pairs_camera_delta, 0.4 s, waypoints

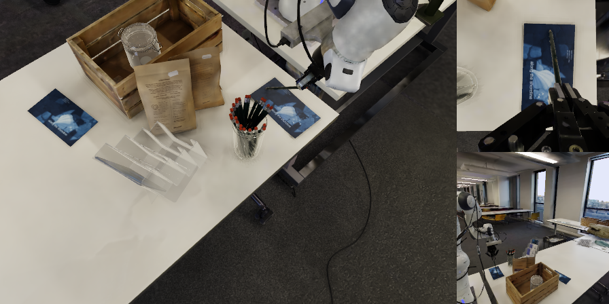R 181 -166 865, -25 21 95, 74 -59 32, 6. Camera 827, 1 -46 -89

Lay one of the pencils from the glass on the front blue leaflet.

position x=+27 y=+63 z=+46 rotation rx=+0.6 ry=+1.1 rz=+0.3 grip=-6
